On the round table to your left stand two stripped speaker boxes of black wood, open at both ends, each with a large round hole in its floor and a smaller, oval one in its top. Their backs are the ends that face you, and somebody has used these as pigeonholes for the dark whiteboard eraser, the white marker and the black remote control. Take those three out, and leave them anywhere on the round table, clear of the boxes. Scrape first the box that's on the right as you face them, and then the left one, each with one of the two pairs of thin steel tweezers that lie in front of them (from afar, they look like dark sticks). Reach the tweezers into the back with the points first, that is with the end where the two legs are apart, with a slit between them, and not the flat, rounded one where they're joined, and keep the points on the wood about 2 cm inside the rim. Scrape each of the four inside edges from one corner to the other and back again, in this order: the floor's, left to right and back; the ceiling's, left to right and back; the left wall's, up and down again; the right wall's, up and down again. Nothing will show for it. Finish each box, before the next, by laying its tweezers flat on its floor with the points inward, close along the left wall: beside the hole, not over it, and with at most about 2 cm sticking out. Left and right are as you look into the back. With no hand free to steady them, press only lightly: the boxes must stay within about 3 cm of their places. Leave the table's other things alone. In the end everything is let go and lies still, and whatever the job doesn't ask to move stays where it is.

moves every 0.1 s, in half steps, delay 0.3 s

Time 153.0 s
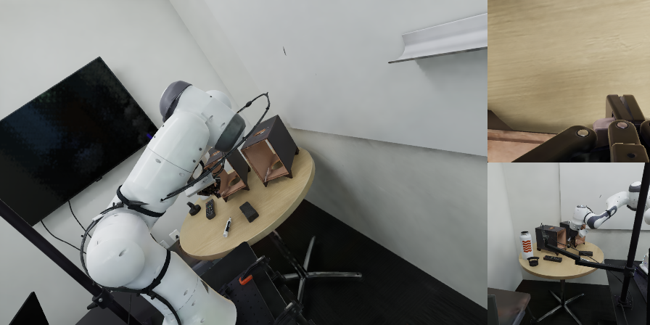C519 R389621526498596528400499495003e457521417

R500506502
R500506502
R500504502
hold
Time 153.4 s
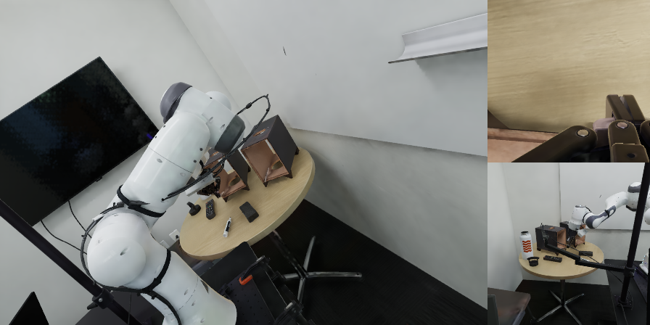C519 R389621527498596527400499495003e457521418

hold
R504498500
R506498500
R506496498
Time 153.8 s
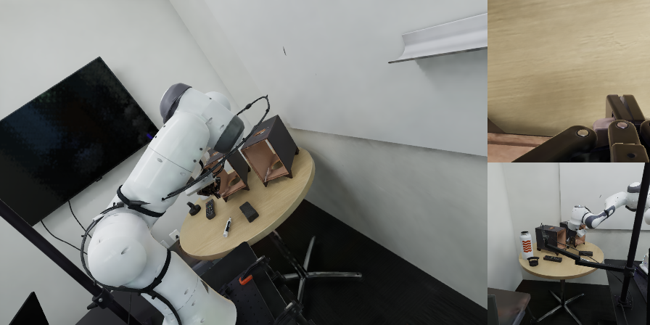C519 R388622527497597525400498495003e456522419

R506496498
R504496498
R504496498
hold
hold
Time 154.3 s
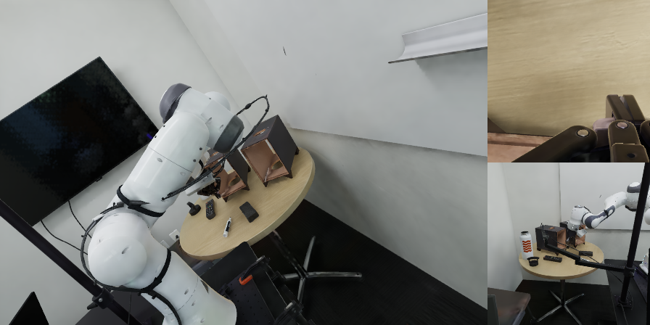C519 R388623527497597525400498495003e456521420

R498502496
R498502496
R496502496
R498500496
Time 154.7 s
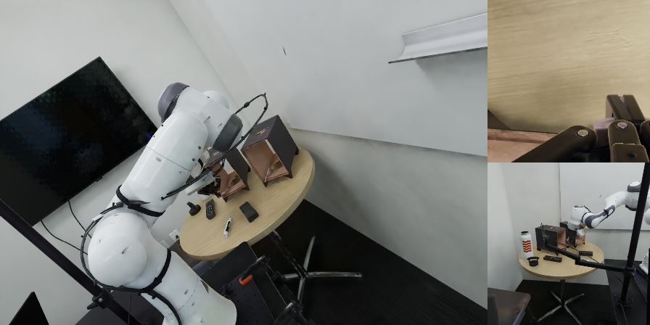C519 R389622528498597525400499495003e455520420

hold
hold
hold
hold
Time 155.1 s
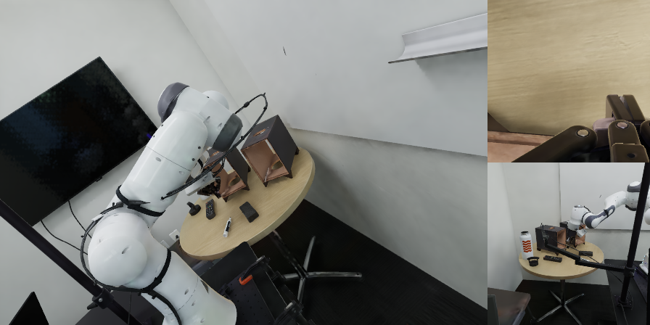C519 R389622527498597525400500495003e455520420

R488512510504504502497
R476524520506506504497
R474530520506506504497
R476532520506506504497
R482528522506504502497
R486526522506504502497
R500520512504506504497
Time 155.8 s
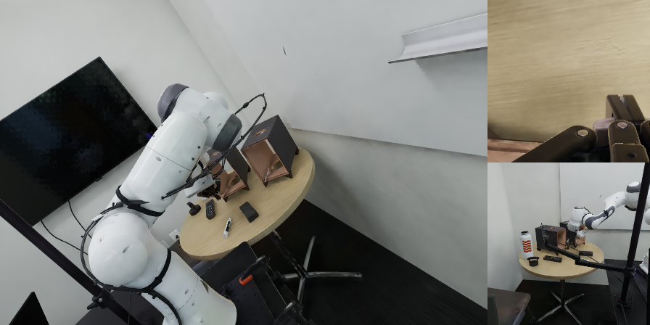C519 R387625527498597525400499495003e455521421

R512516504504506504497
R538510497504512500497
R562504489504516496497
R578504487504520496497
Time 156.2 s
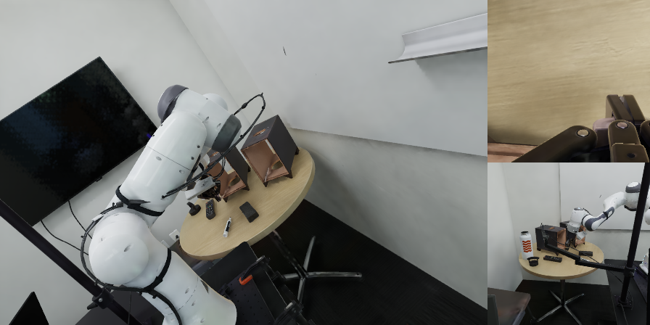C519 R386626527498596526400500496004e454521421

R584504487504522496497
R584504489504522498497
R580504491504522498497
R572504493504522500497
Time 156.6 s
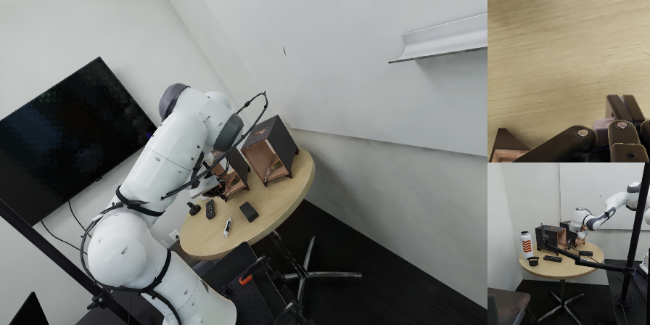C519 R394627526501596527400500502004e456521418

R564502497504520500497
R546502499504516500497
R530500502504512500497
R506502506504506500497
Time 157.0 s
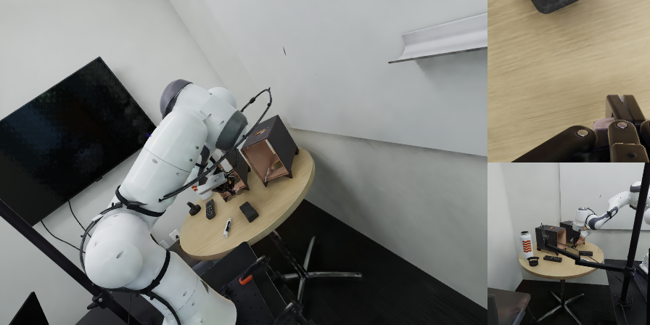C519 R406627525504596526401501511004e459520414

R490504510502502500497
R462510513502494502497
R436516513502488504497
R416518515502482504497
